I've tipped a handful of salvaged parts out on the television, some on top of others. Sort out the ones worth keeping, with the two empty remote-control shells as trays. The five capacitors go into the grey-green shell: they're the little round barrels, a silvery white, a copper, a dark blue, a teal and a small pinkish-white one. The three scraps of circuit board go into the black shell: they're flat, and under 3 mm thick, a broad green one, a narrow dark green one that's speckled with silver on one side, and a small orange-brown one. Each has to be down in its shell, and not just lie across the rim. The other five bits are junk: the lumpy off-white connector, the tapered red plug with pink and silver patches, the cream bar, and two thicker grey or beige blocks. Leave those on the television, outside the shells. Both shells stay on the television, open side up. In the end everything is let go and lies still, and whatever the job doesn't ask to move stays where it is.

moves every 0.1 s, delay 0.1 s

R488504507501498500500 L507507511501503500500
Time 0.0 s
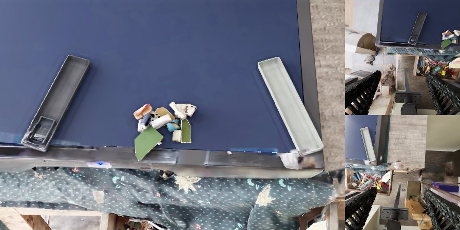C560 R592659327500589545600500501094 L416658328498588547600503499094

R477509513501496500500 L515513523502507500500
R469512519502495500500 L520519532503509500500
R467511522503496500500 L522521538504510499500
R468511525504498500500 L521519541505510499500
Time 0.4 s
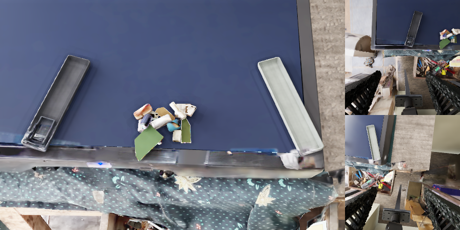C560 R582663330496590544600500508094 L421664334502588547600503491094

R469511526504498499500 L522516541506510499500
R469512526505498499500 L524516542507511499500
R469511527505499500500 L526517541507512498500
R469510527505499500500 L526517541506513498500
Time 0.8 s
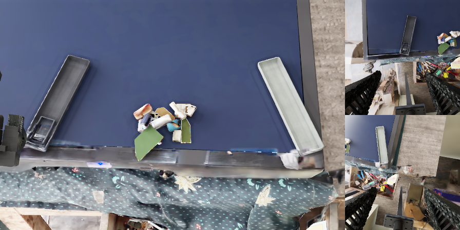C560 R573667335494589545599500514094 L427669344505587549599503484094

R468510528505498500500 L527518541506513497500
R468511527505498500500 L528518541506514497500
R468511526505498500500 L529517539507514497500
R466511527505497500500 L522511528506511498500
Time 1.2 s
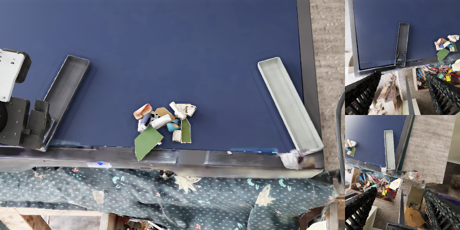C560 R561672342491588547598499519094 L434677356512585551596503473094

R466511527505497500500 L515504517504508498500
R468511526505497500500 L509499508503505498500
R478506520505499500500 L508499505502504498500
R481503518505500501500 L508499504502504498500
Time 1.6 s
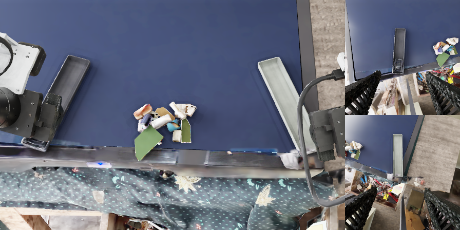C560 R551676349489587548597499525094 L436678360514584553595503470094

R483501516504500501500 L507500503501504498500
R482503515503499500500 L507500502501504498500
R483502514503499500500 L505501501
R485498514504499501500 L503501501
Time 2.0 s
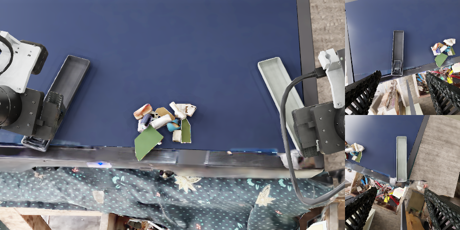C560 R546680351488587547596499526094 L437678360517583554594502467094

R487494513505500501500
R488492513505500501500
R487493513505499501500
R487493513505499501500
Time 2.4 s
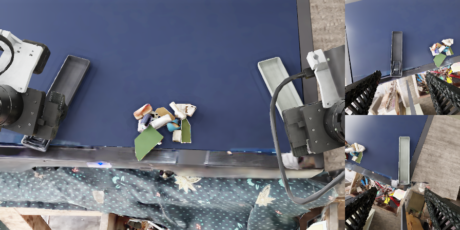C560 R544681353488587548596499528094 L437678361518582554594502466094

R489492512505500501500
R491491511505500501500
R493490510505500501500
R494490509504501501500
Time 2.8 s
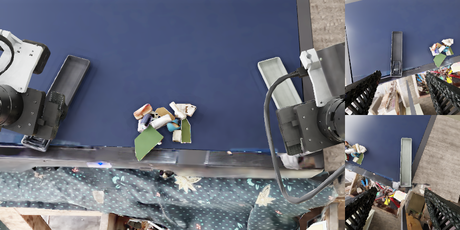C560 R543681354487587548596499528094 L437678361518582554594502466094

R494490508504501501500
R495490508504501501500
R496493505503500500500
R498496504
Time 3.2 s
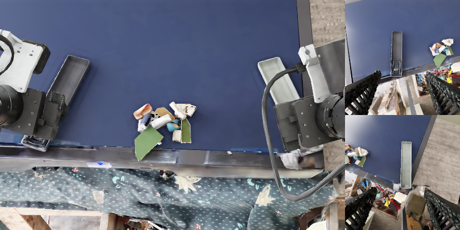C560 R542680355487585550596499528094 L437678361518582554594502466094

R499498502
hold
hold
hold
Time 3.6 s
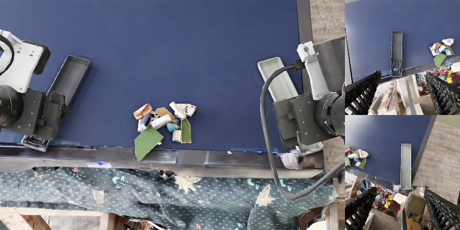C560 R541679356487585551596498528094 L437678361518582554594502466094

R485501504502498501494
R471503508503497502493
R459505512504496502500
R467504511504497502500
R469502512504498503494
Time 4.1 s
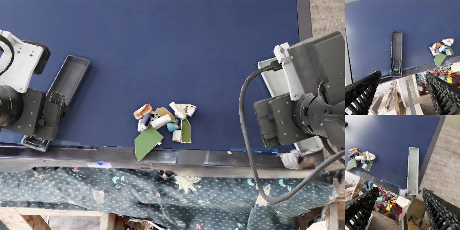C560 R530681358483584552594498533088 L437678361518582554594502466094

R469500513505498503494
R461500516506498503500
R468501512505498502500
R468502512504498503493
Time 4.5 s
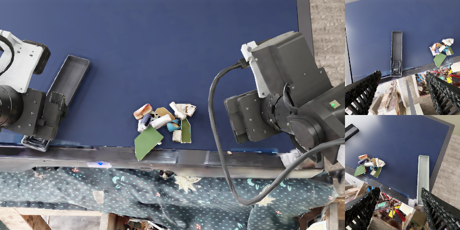C560 R519682361479581555593499537083 L437678361518582554594502466094

R468501513505498503493
R461501516505497503500
R468502512504498502500
R468503512504498503493
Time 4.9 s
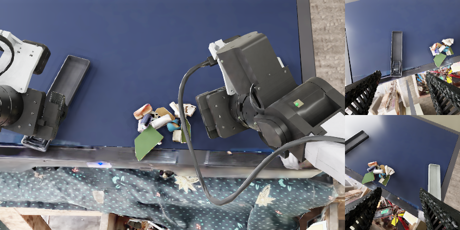C560 R507683365475578557592499540076 L437678361518582554594502466094

R468503512504498503493
R461502515505497503500
R468503512504497503500
R468504511504497502494
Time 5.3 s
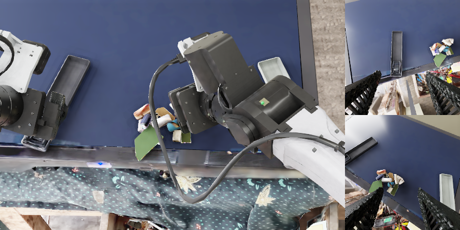C560 R497684368472576559590500543070 L437678361518582554594502466094

R467504512504497502494
R462503515505497503500
R468505511504497503500
R476511508502498501495
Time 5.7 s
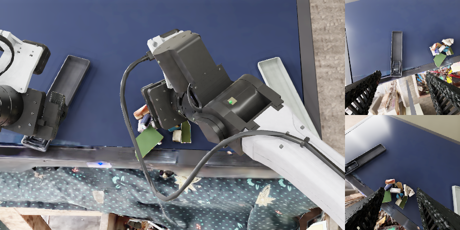C560 R486685371467572561588500547065 L437678361518582554594502466094

R483513508500499500495
R486513509
R489515506
R491515503499499498500
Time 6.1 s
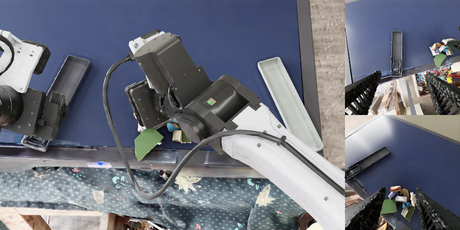C560 R479689374466571561588501548060 L437678361518582554594502466094

R492512503
R493510503
R495511502
R495513502
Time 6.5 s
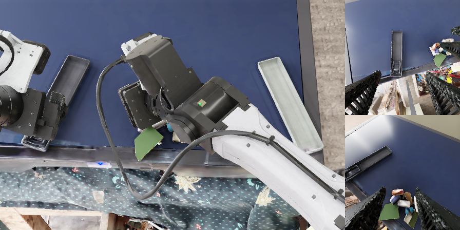C560 R476690375465571561587501549060 L437678361518582554594502466094

R495514502
R497512501
R500510500
R502508499
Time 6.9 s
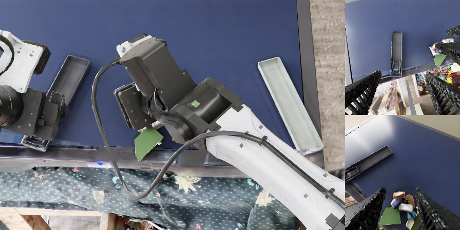C560 R475692376465571561587500549060 L437678361518582554594502466094

R502507499
R502507499
R502507499
R502507499
R502507499
R502507499
R502506499
R502506499
R502506499
R502505499
R502504499
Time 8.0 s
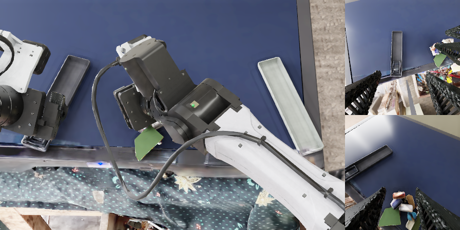C560 R475693376466571561587500549060 L437678361518582554594502466094

R502504499
R501503499
R501503499
hold
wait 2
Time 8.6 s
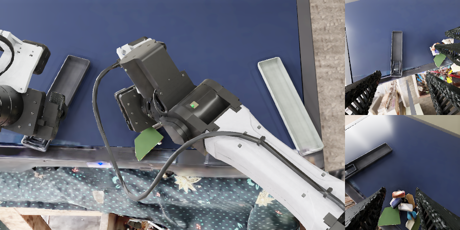C560 R475694375466572560587500549060 L437678361518582554594502466094

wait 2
R499506497499497499490
R499511494498495498490
R498514492497494498495
R496509493498493499500
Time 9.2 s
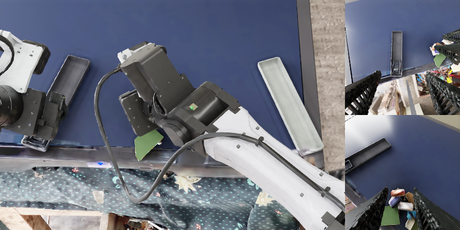C560 R476699374469575558587498549051 L437678361518582554594502466094

R494503496500494500500
R493502498500495501500
R493502499500496501500
R493504499500496501500
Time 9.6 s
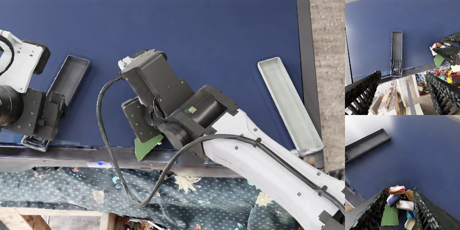C560 R477701373469576556586497551051 L437678361518582554594502466094

R493507499499496501500
R493505499500496501500
R493503499500496502500
R493500499500496502500
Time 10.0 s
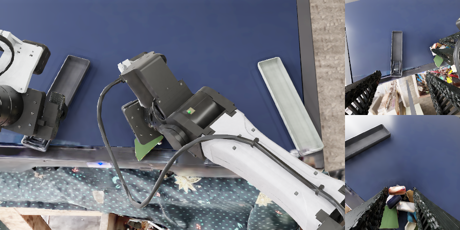C560 R477703373470578555586496552051 L437678361518582554594502466094

R492497500501497503500
R492495501501497503500
R492495501501497503500
R493495501501497503500
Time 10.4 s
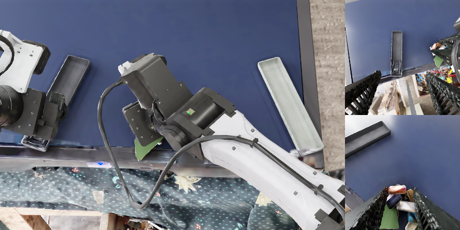C560 R476704373469578554585497552051 L437678361518582554594502466094

R494495502502498502500
R495494502502499502500
R497495502
R498496501
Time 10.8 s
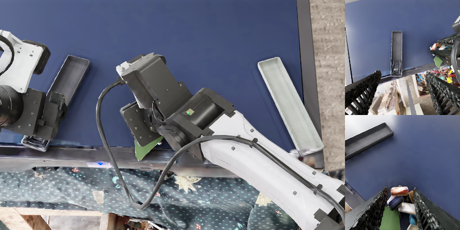C560 R475704373467577554584498554051 L437678361518582554594502466094

R498496501
R499497500
R499497500
R500498500
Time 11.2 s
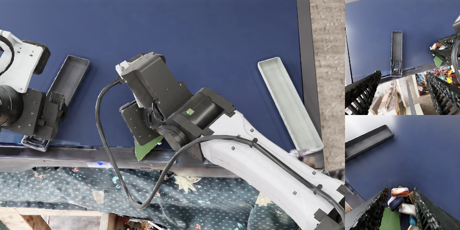C560 R475703373467577555584498554051 L437678361518582554594502466094

R499498500
R500498500
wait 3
R501500500500500500495
R500500500500500500495
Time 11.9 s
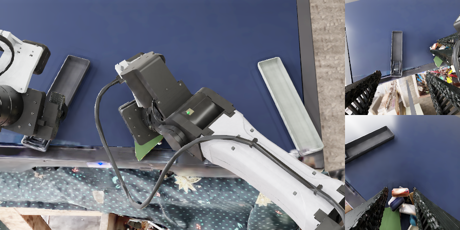C560 R475703373466577555584498554049 L437678361518582554594502466094

R500500500500500500492
R500500500500500500492
R500500500500500500492
R500500500500500500492
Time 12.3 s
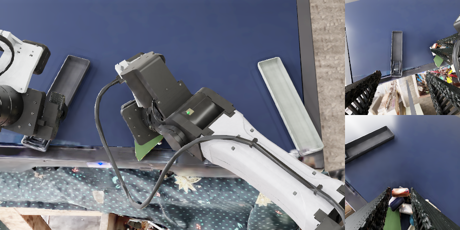C560 R475703373466577555584498554039 L437678361518582554594502466094

R500500500500500500492
R500500500500500500492
R500500500500500500492
R500500500500500500492
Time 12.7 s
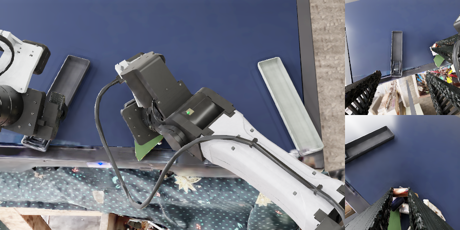C560 R475703373466577555584498554028 L437678361518582554594502466094

R500500500500500500492
R500500500500500500495
R500500500500500500495
R500500500500500500506
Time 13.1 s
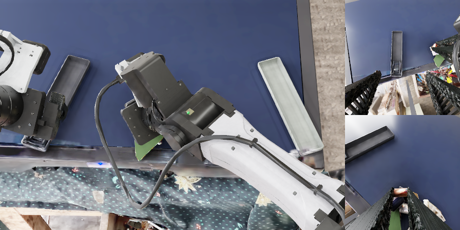C560 R475703373466577555584498554028 L437678361518582554594502466094

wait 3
R501481498502500502500
R503461498505500505500
R504442496508500508500
R505424495510500510500
R504428496509500509500
R503443497508500507500
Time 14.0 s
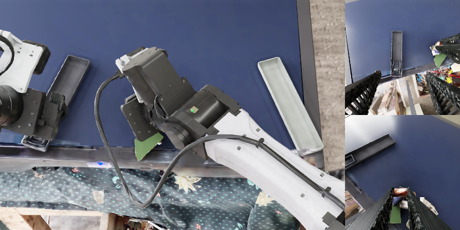C560 R475693373463572558584499554028 L437678361518582554594502466094

R503464497505500505500
R519476494502493501500
R533478491500487499500
R536476491500486499500
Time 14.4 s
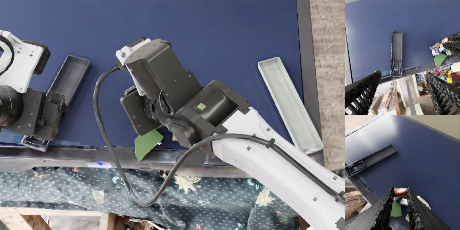C560 R476691371461572557582499557028 L437678361518582554594502466094

R543471496502484500500
R546473494501481499500
R538479489501482498500
R539482487500480497500
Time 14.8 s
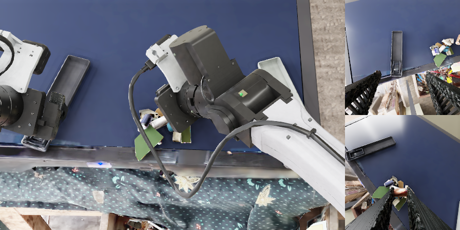C560 R489688372455574550572498569028 L437678361518582554594502466094

R542486482499478496500
R539489480498480496500
R545489480498480495500
R546488478498478494500
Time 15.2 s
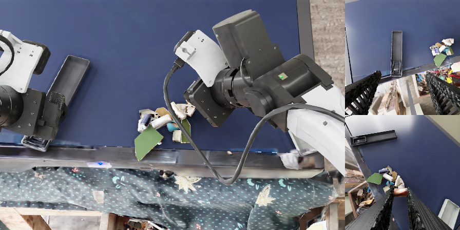C560 R500687371450576541559495580028 L437678361518583554594502466094

R541489477498480495500
R544489476498479495500
R545487474498478495500
R540485475498479496500
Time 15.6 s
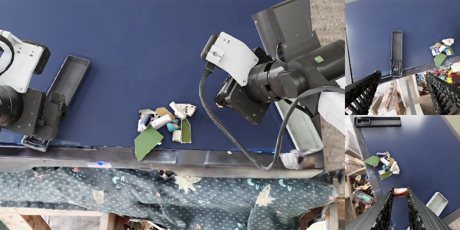C560 R512689370449580531543493590028 L437678361518583554594502466094

R542482475499479496500
R543481475500477496500
R539486474499480496500
R542491474498479496500
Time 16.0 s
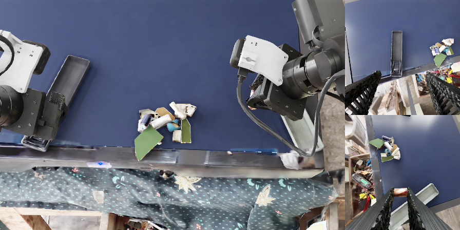C560 R525686368449583524526488596028 L437678361518583554594502466094

R541496473496479496500
R538496474496480496500
R529508477492484497500
R519520478488487498500
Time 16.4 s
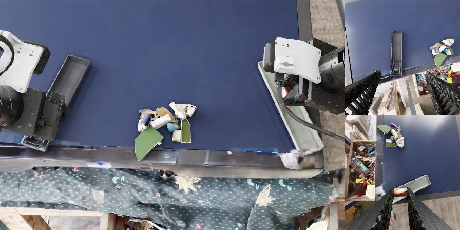C560 R536683367450584520509482598028 L437678361518583554594502466094

R513525479486490499500
R511521481486493500500
R510513483488496500500
R509508484490497501500
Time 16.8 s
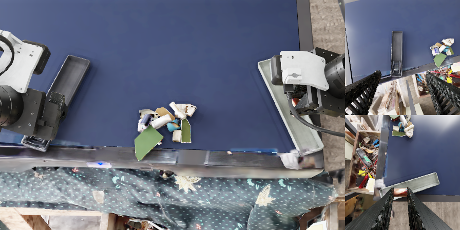C560 R538690366452587511501488599028 L437678361518583554594502466094

R508507484490498501500
R509509484489498501500
R510511485488498501500
R509510485488499501500
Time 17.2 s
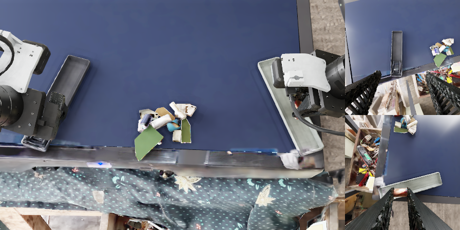C560 R539693366453588508497490599028 L437678361518583554594502466094

R508506484489500501500
R506502483490500502500
R505500483491500502500
R505500483491501502500
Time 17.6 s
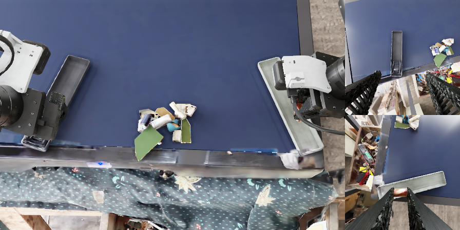C560 R540695366453588506496491600028 L437678361518583554594502466094

R505500483491501502500
R505500485491501502500
R503500486493501501500
R501500489494500501500
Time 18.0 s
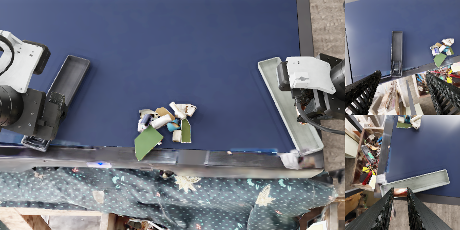C560 R542695364452588502497496600028 L437678361518583554594502466094

R499500493497500500500
R499500496
hold
hold
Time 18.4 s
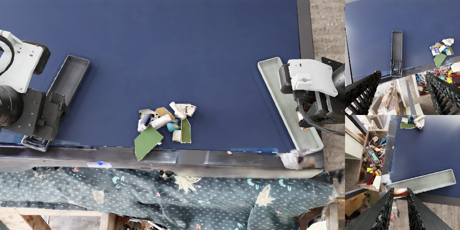C560 R541695362451587500497499600028 L437678361518583554594502466094

hold
R501508500
R502514500
R502517502
R501511507504501500500
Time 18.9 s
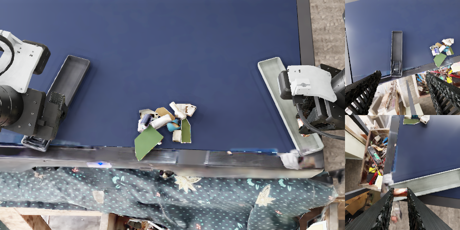C560 R542700360452588494497505600028 L437678361518583554594502466094

R501503510507501501500
R501502510507501501500
R501500510507501501500
R501498510507501501500
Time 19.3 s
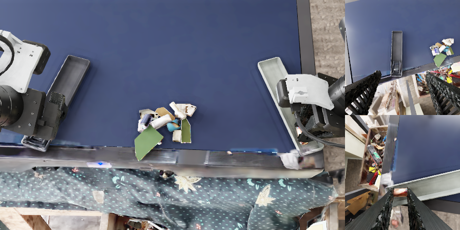C560 R542704360452588494497505600028 L437678361518583554594502466094

R501498510507501501500
R501499509507501501500
R501499508507500500500
R501499508506500500500
